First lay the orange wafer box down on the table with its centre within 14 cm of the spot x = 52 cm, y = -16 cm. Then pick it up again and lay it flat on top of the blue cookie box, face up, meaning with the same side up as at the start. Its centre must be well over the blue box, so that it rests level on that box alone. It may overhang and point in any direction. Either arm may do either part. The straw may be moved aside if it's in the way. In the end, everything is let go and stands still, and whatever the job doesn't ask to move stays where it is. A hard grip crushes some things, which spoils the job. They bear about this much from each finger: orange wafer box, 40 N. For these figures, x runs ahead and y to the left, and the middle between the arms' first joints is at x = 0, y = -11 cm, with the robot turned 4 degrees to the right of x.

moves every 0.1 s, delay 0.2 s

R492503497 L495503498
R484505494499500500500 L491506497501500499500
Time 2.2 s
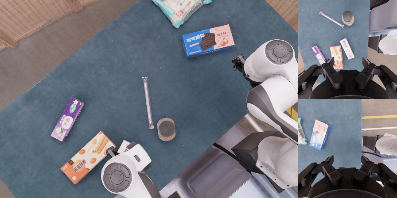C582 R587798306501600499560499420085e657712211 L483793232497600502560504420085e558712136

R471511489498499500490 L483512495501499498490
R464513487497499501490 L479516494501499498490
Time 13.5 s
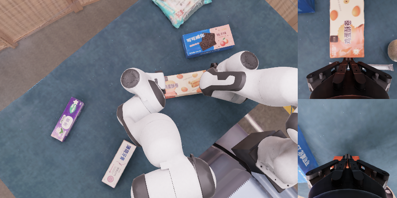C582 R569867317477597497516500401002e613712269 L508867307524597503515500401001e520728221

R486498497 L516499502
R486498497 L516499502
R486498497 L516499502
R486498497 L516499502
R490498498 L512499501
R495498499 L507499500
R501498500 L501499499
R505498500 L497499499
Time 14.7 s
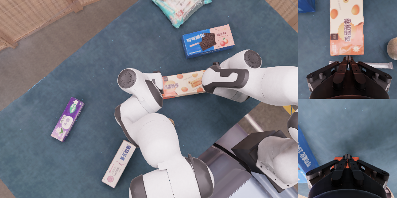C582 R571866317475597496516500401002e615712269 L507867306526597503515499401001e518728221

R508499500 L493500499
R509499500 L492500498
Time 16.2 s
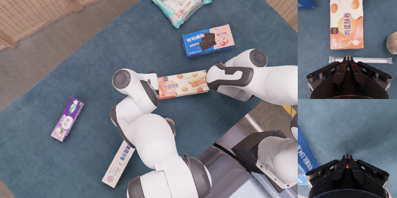C582 R574866317475597496516500401002e616711268 L503866306526597503515499401001e518728221

R481502498 L518501503
R486501499 L513500502
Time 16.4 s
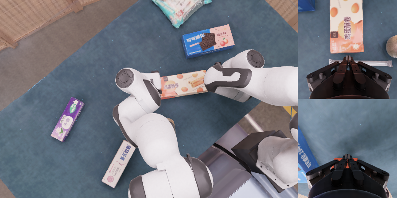C582 R571866317475597496516500401002e615711268 L507867306526597502514499401001e518728221

R483501498 L515500502
R484498498 L515498502
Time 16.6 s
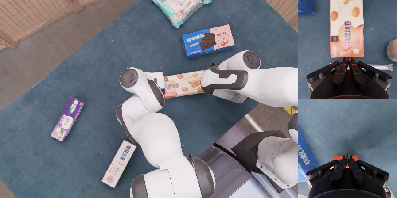C582 R569866316475597496516500401002e614712269 L509867307525597503515499401001e519728221

R485496498 L515496501
R485492498 L516492501
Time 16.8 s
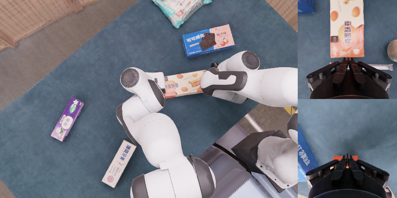C582 R569866317476597497516501401002e614712269 L509867307524597503515499401001e520728221

R486487498 L516489501
R486482498 L516485501
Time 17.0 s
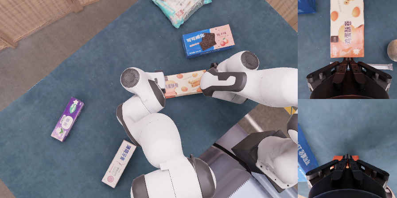C582 R569866317476597497516500401002e614712268 L508866307524597503515500401001e520727221

R486480497 L516483500
R486480497 L516483500
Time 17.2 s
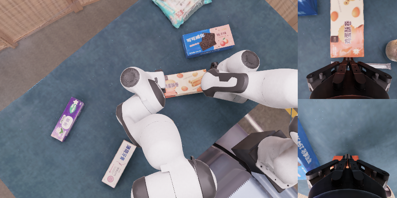C582 R569864317476597497516500401002e615711266 L508863307524597504515500401001e520726220

R486480497 L517484500
R486487498 L517491500
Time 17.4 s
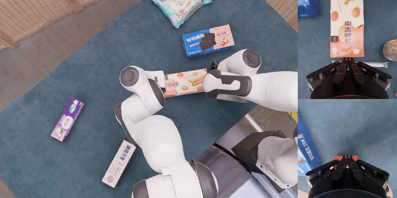C582 R569859317476597497516500401002e618709262 L508859307524597504515500401001e521724217

R486494498 L517498500
R486498498 L517502500
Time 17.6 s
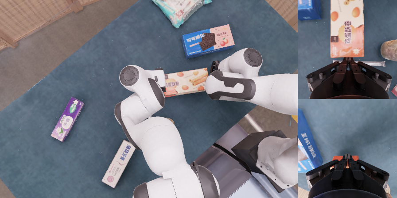C582 R569857317476597496516500401002e619708260 L508857307524597504515500401001e521723216

R486497499 L516501502
R485496499 L516500503
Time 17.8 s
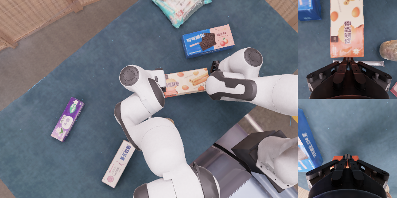C582 R569857316476597496516500401002e619708260 L508857307524597503515499401001e521723216

R486496499 L516500502
R486496498 L516500502
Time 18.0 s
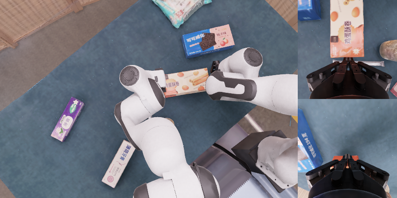C582 R569857316476597496516500401002e619708260 L508857307524597503515500401001e521723216

R486497498 L516500502
R488495501 L518499505
R490493504 L519497507
R493489510 L522493512
R495487513 L523491515
R499484518 L526489520500500498499
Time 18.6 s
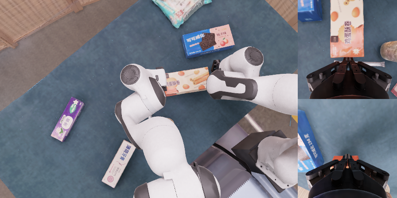C582 R570856318476597496516500401002e620707260 L509856308524597503515500401001e522723216

R501484520 L529489522
R504482526 L532487527500499498499
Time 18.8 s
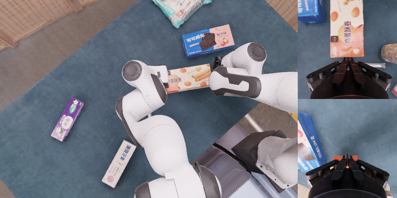C582 R572853322476597497516500401002e622707259 L512853313524597504515500401001e523723217

R505482530499498501499 L533486530
R508481536 L537486536499498498499
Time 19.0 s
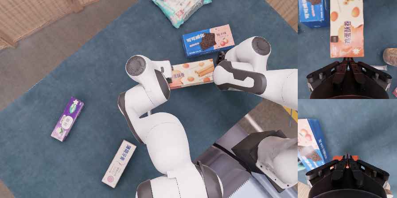C582 R575851326476597497516500401002e624707259 L514851316524597504516500401001e523724218

R511482540499497501499 L539487539499498498499
R513487542499496501499 L541490542500498498499
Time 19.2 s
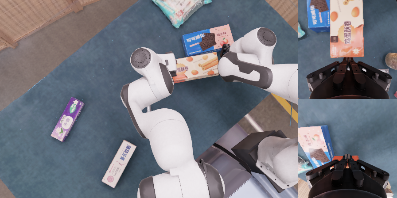C582 R578848333476597496517500401002e625707260 L518848322523597505517500402001e525725220

R512492542499496501499 L540493542500497497499
R510497539 L538497540500498497499
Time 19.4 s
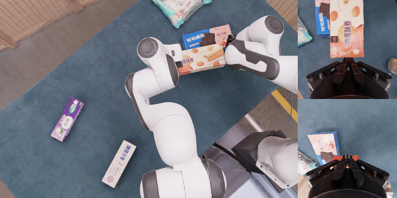C582 R584844342476597496519501402002e627707262 L524845330523597505519500402001e526728223

R509499536499498500499 L536499538499499498499
R506502531 L534502534
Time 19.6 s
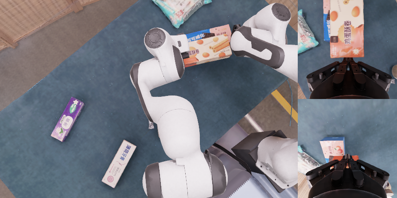C582 R590843354476597496521501402002e627709268 L531844340523597505522500402001e528734228

R504503527 L532504531500499498499
R498511517 L526511523
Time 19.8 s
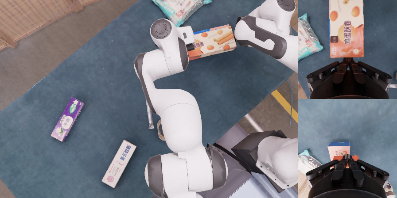C582 R594844359476597495522501402002e627710271 L534844345523597505522500402001e529738231

R494516510 L521516516
R490518503 L517517509
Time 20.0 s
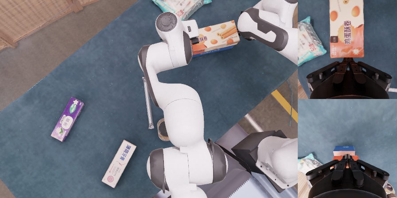C582 R598845366477597495522500403002e626713276 L538846351523597505523500403001e531744236

R488515501 L515514506
R487509499 L514508503
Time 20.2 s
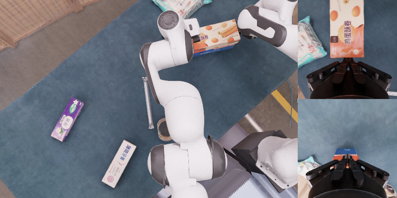C582 R598849367477597495522500403002e626714279 L539850352523597504523499403001e531747237

R487506498 L514505503501500497499
R487503498 L514502503501500497499
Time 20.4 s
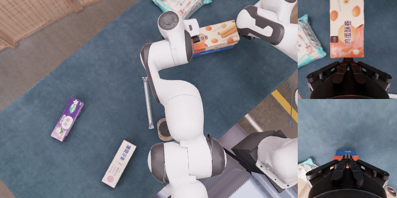C582 R598852367477597495522500403002e625715281 L539852353523597504523499403001e531748238

R487501498 L514502503501500497499
R487501498 L514501503501500497499
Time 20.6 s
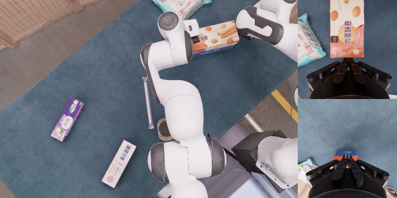C582 R598852367477597495522500403002e625716281 L539853353523597504523499403001e531749238

R487501498 L514501503501501497499
R487501498 L514501503501501497499
R487501498 L514501503
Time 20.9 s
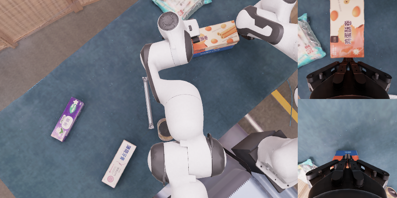C582 R598852367477597495522500403002e625716281 L539853353523597504523499403001e531749238

R487501498 L514501503
R487501498 L514501503
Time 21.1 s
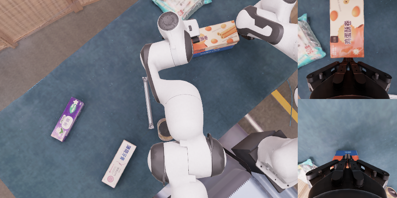C582 R598852367477597495522500403002e625716281 L539853353523597504523499403001e531749238

R491501499 L511501502
R495501500 L507501501
R502500502 L500500499
R509500503 L493500497
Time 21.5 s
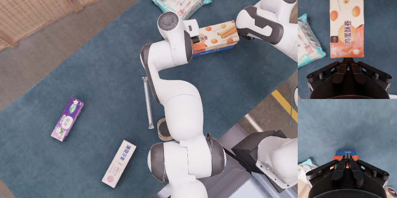C582 R598852367476597495522500403002e625716282 L539853353523597504523499403001e531749238

R514495505500499501524 L487494496501500499524
R517490505500499500524 L484489497501500499524
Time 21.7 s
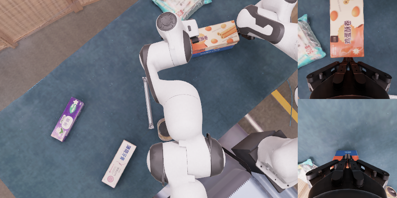C582 R599852367476597494523500403002e625716282 L538853353524597505522499403001e530749238

R514477504500500500540 L487477497500500499540
R512469503500500499540 L489470496500500499540
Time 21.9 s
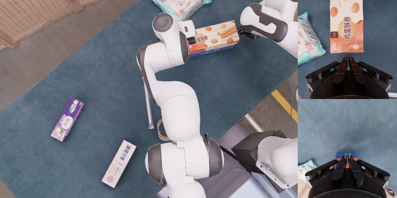C582 R602851368475597494523500403009e626715281 L535852352524597505523499403009e529747237

R511459502499500499540 L490459497500500499540
R511455502499500499540 L490455496500500500540
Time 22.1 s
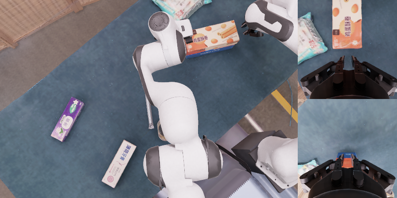C582 R605846369475597495523501403028e628714279 L532847351525597505523499403026e528745236

R509455502499500500540 L492456497500500500540
R507458501500500500534 L494459498500500500537
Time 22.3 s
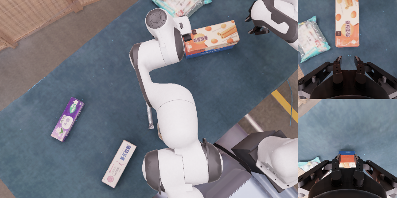C582 R607837370475597494523500403047e630711274 L530837351525597505523499403044e527741233

R504479500500500499524 L497479499500500499528
R502495500500501499515 L499495500500500500520
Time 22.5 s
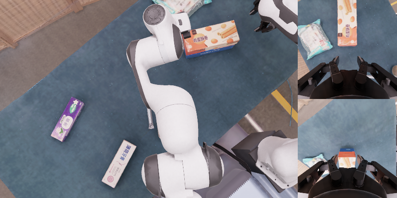C582 R609827370474596494524500403066e632709269 L528828350525597506523500403061e527737231

R500506500499501499505 L501506501500500500511
R500503501 L501503502
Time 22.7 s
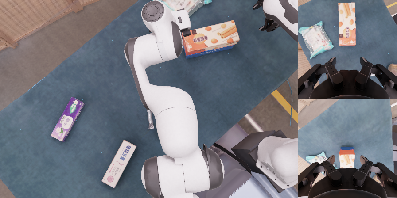C582 R609823370475597494523500403085e632708267 L528824350525597505523499403083e527736230

hold
hold
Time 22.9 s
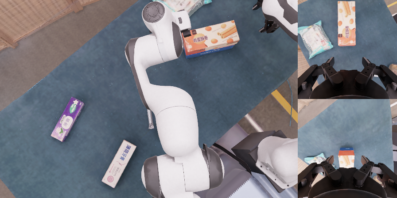C582 R609824370475597494523500403085e632708267 L528825350525597505523499403085e527736230

hold
hold
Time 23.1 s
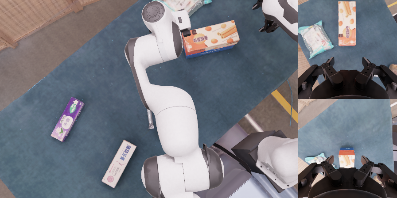C582 R609824370475597494523500403085e632708267 L528824350525597505523500403085e527736230

hold
hold
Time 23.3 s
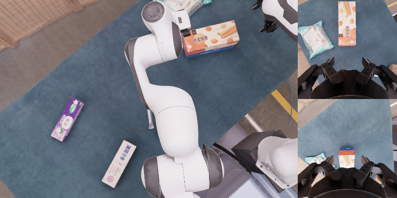C582 R609824370475597494523500403085e632708267 L528824350525597505523499403085e526736230

hold
hold
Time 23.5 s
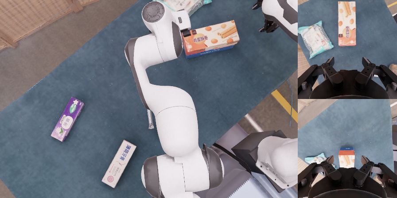C582 R609824370475597494523500403085e632708267 L528824350525597505523499403085e526736230

hold
hold
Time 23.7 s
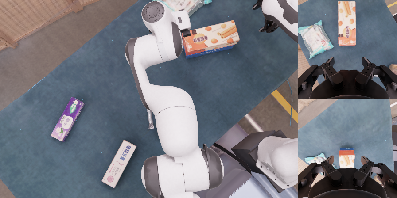C582 R609824370475597494523500403085e632708267 L528825350525597505523499403085e526736230

hold
hold
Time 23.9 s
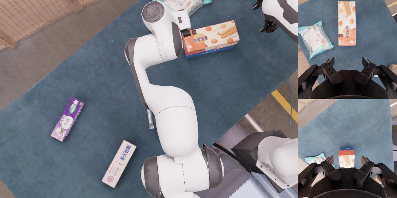C582 R609824370475597494523500403085e632708267 L528825350525597505523499403085e526736230

hold
hold
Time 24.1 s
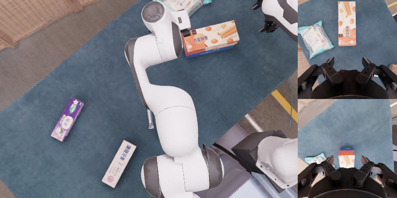C582 R609824370475597494523500403085e632708267 L528825350525597505523500403085e526736230

hold
hold
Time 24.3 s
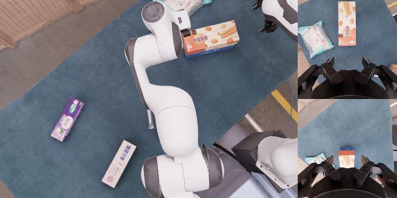C582 R609824370475597494523500403085e632708267 L528825350525597505523500403085e526736230

hold
hold
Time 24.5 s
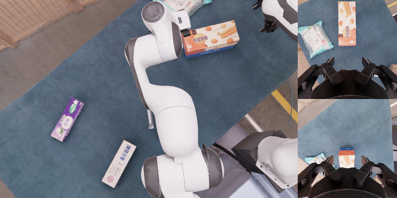C582 R609824370475597494523500403085e632708267 L528825350525597505523500403085e526736230

done
